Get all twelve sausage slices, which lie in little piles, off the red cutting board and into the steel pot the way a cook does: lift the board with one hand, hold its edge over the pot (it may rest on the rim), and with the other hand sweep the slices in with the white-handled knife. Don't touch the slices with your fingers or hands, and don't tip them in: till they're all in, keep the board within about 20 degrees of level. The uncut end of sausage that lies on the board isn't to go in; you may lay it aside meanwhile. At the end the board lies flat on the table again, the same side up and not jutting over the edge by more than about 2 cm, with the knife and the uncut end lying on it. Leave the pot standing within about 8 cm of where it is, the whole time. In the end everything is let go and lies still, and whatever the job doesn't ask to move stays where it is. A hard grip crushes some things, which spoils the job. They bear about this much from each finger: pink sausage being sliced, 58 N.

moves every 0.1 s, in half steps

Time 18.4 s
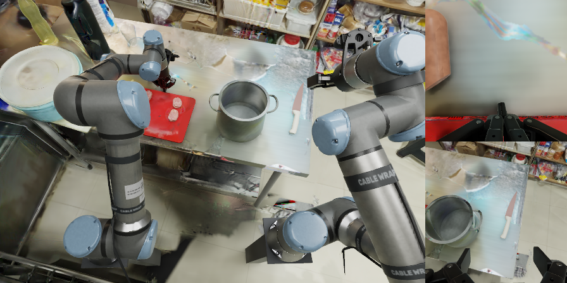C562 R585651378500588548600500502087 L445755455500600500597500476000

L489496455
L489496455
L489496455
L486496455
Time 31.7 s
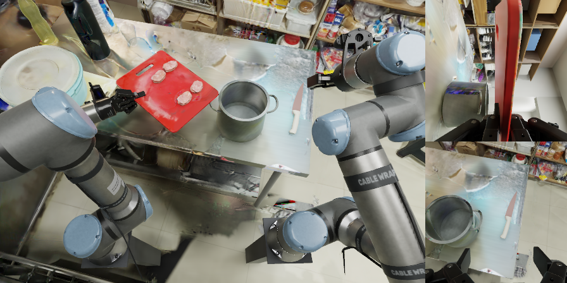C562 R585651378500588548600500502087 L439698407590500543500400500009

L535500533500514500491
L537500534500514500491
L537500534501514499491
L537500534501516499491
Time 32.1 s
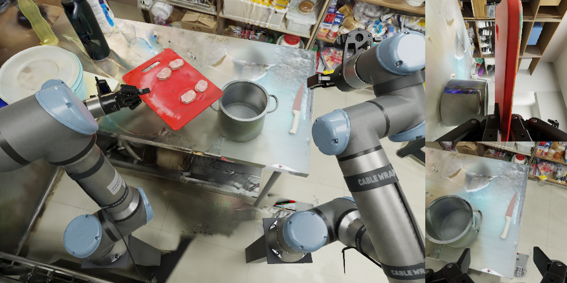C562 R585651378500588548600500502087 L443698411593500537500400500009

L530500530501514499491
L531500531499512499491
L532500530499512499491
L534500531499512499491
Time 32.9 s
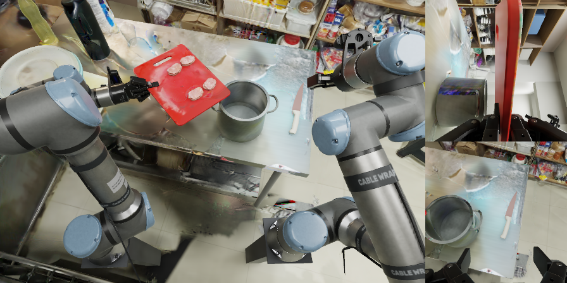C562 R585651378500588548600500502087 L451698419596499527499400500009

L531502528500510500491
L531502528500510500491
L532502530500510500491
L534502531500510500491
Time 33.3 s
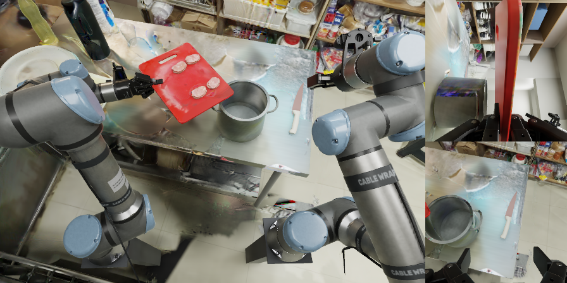C562 R585651378500588548600500502087 L455698423597499523499400500009

L535504533500512500491
L537504534500512500491
L537504534500512500491
L537504534499512499491
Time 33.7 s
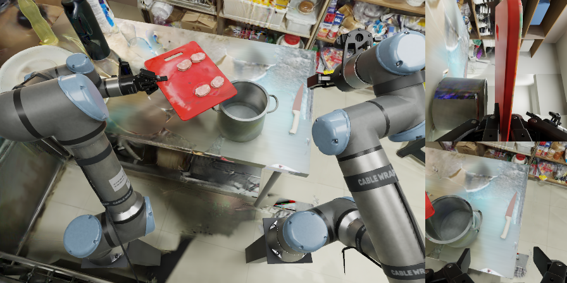C562 R585651378500588548600500502087 L459698427598499518499400500009

L531502528499510499491
L531504528499508499491
L532504530500508500491
L534504531500508500491
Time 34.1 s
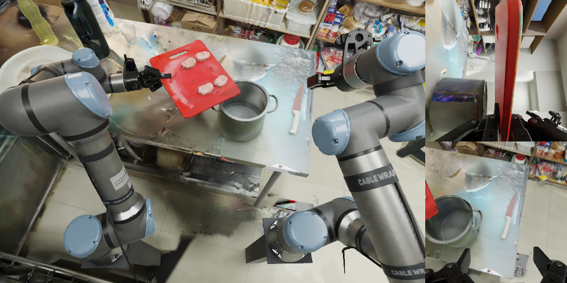C562 R585651378500588548600500502087 L463699430599499515499400500009

L535506533500508500491
L537506534500510500491
L537506534500510500491
L537506534500510500491
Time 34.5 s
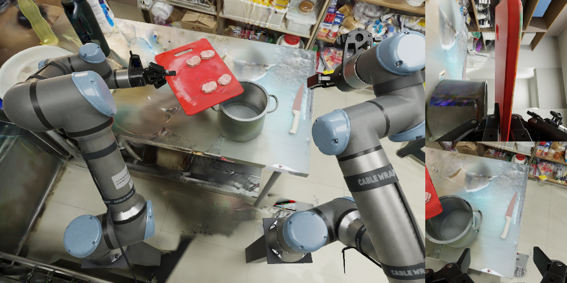C562 R585651378500588548600500502087 L467699434599499511499400500009

L531504528500508500491
L531506528500508500491
L531506528500508500491
L534506531500508500491
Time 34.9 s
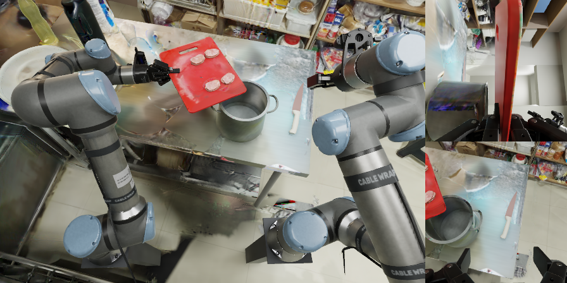C562 R585651378500588548600500502087 L470700438600499507499400500009

L535508533499508499491
L535508533499508499491
L537508534500508497491
L537508534501508499491
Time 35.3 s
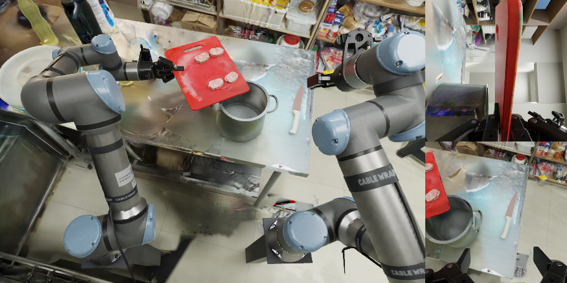C562 R585651378500588548600500502087 L474701442600498504498400500009

L531508528501506499491
L531508528500506500491
L531510528500506500491
L532510530500506500491
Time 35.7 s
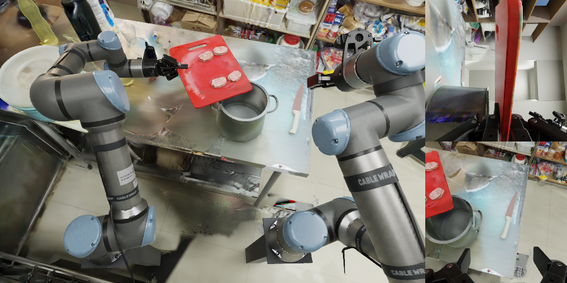C562 R585651378500588548600500502087 L478702445600498501498400500009

L534512531500508500491
L534512531500508500491
L532512530500506500491
L530510527500506500491
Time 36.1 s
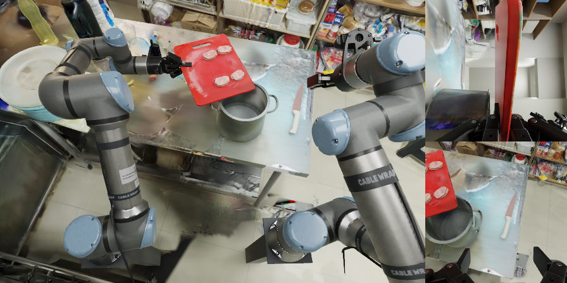C562 R585651378500588548600500502087 L482703449600498498498400500009

L524508521
L523508520
L520510517500504500491
L520510517
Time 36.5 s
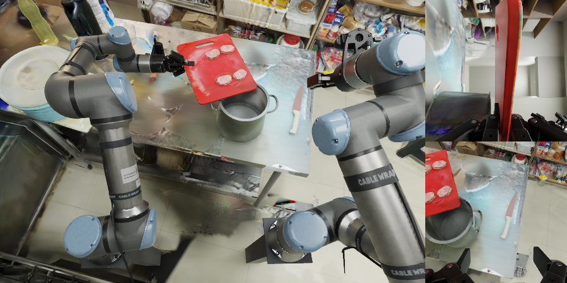C562 R585651378500588548600500502087 L484704452600498497498400500009

L518510516
L517510514499504499491
L515508513
L514508511
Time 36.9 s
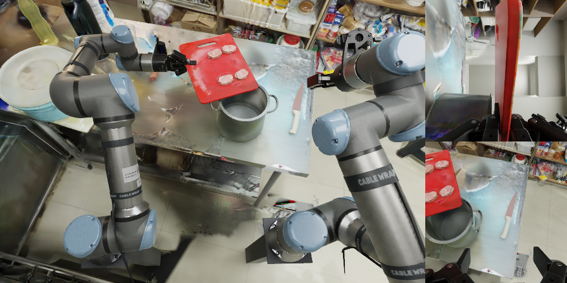C562 R585651378500588548600500502087 L486705453600498495498400500009

L513506510
L511506509
L510506507
L507506507
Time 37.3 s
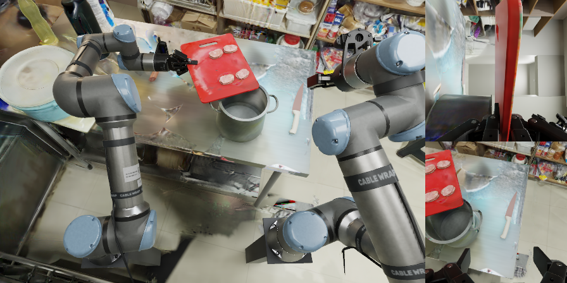C562 R585651378500588548600500502087 L487706454600498495498400500009

L506508506500502500491
L506508506
L506508503
L506508503
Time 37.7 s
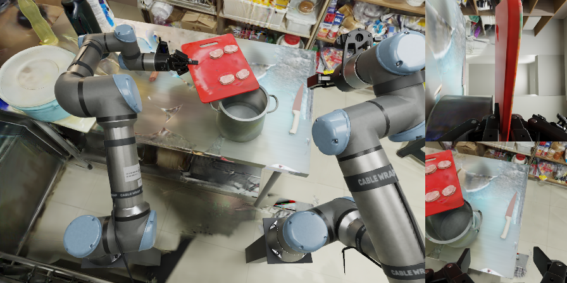C562 R585651378500588548600500502087 L488707455600498494498400500009

L504508501
L504508501
L504506501
L504506501
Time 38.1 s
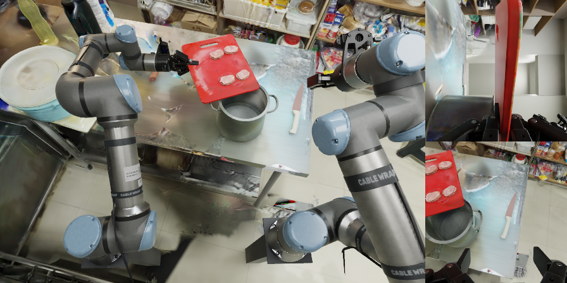C562 R585651378500588548600500502087 L488708455600498494498400500009

L504508501
L504508501
L503508500
L503506500
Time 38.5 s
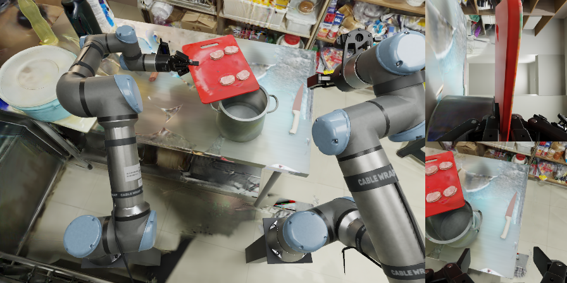C562 R585651378500588548600500502087 L488709456600498494498400500009

L503506500
L503506500
L503506500
L501504499
L501504499
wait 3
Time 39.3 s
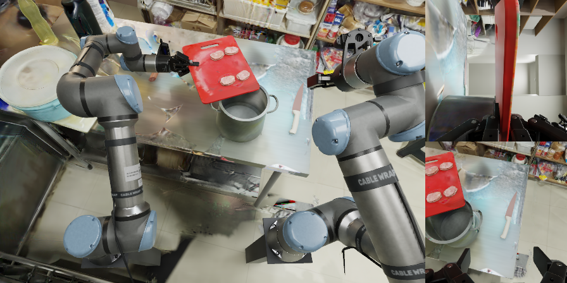C562 R585651378500588548600500502087 L489709455600498494498400500009

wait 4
R499508507
R496528527494504500500
R491562557489506500500
R490606589479512501500
R492656617472516503500
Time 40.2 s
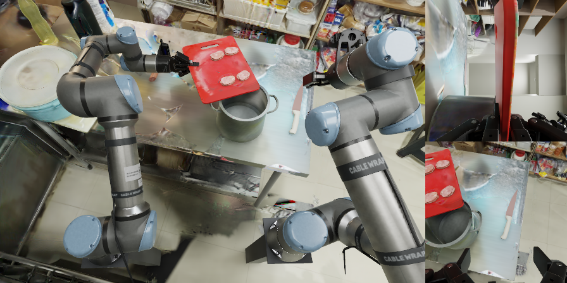C562 R584657384501589545600500499087 L489710455600498494498400500009

R499704636466520503500
R502672607472516503500
R512706606469518503500
R522738599466522505500
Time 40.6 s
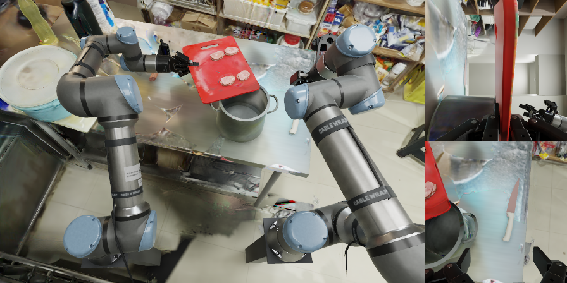C562 R584679399502594533600500492087 L489710455600498494498400500009

R521696575473518504500
R531732568469520505500
R541754553466522505500
R534708537473518504500
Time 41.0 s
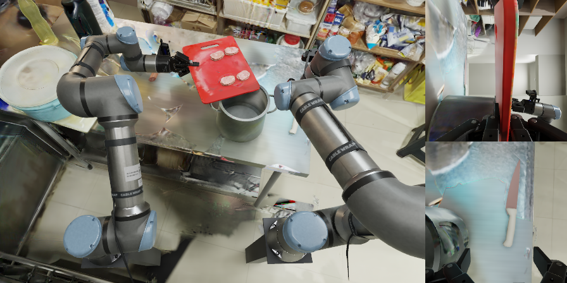C562 R588706408503598520599501484087 L489710455600498494498400500009

R541728524470520507500
R545730509470520507500
R547730496470520507500
R543710486473520507500
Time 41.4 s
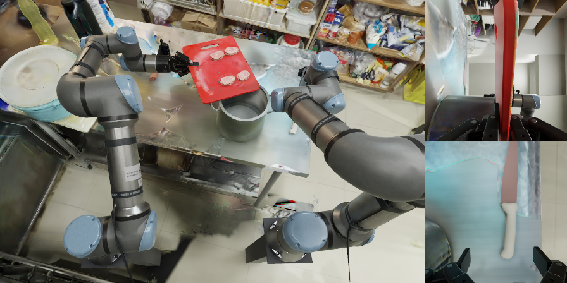C562 R593733410501600508597501476087 L489709455600498494498400500009

R534666483479516504500
R524612485486510503500
R514566489493506501500
R507534493
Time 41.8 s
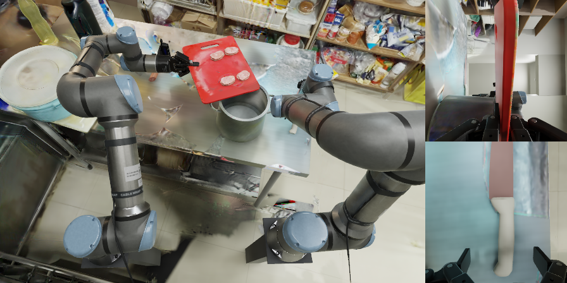C562 R596749409500600501596500471087 L489709455600498494498400500009

R504518496
R501508499
R501506499
hold
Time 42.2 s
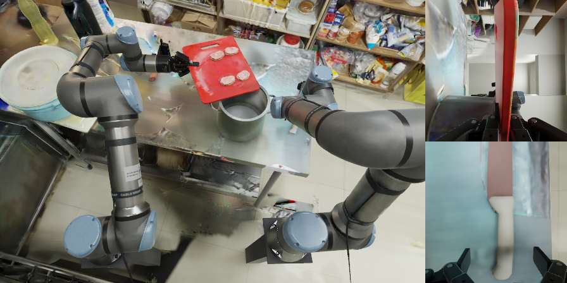C562 R596750408500600501596500471087 L489709455600498494498400500009

hold
hold
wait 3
R500502500500500500492
R500506500500500500492
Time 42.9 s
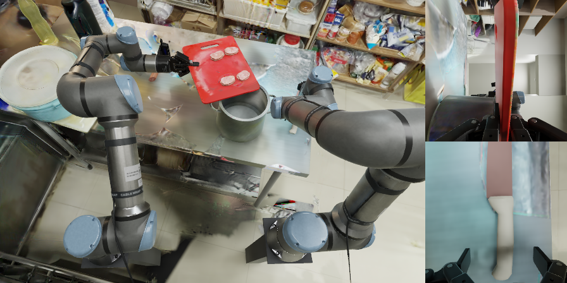C562 R596751408500600501596500470087 L489709455600498494498400500009

R500510500500500500475
R500512500500500500475
R500514500500500500482
R500512500500502500483
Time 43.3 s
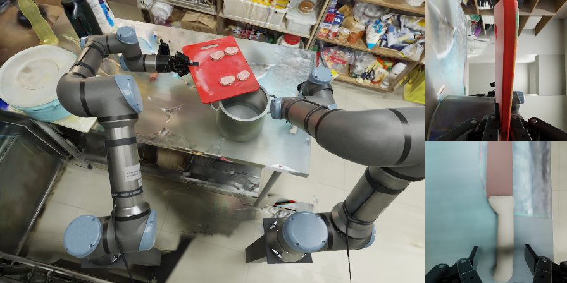C562 R596752408500600501596500470065 L489709455600498494498400500009

R501512501500502500495
R501510501
R501510501500500500491
R500510500500500500491
